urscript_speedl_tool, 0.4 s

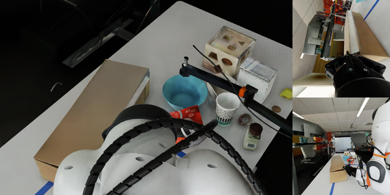R -204 984 569, -22 9 97, 17 98 -6, 4. Camera 1132, 0 76 65, 100 0 0

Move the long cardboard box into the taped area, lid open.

speedl(in_tool([0.002, 0.010, -0.107, 0.02, -0.19, -0.02]), a=5)
rq_move(255)
